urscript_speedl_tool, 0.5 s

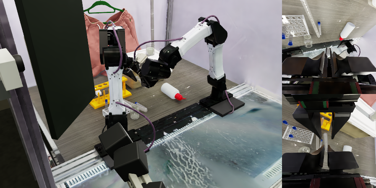R 11 571 1047, -59 47 66, 58 -31 75, 11. L -25 549 1069, 38 92 12, 61 -35 71, 31. Camera 723, 0 52 85, 100 0 0

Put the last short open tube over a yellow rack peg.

speedl(in_tool([0.000, 0.000, 0.000, 0.00, 0.00, 0.00]), a=5) # right
rq_move(254) # right
speedl(in_tool([-0.001, 0.000, 0.000, 0.00, 0.00, 0.00]), a=5) # left
rq_move(212) # left
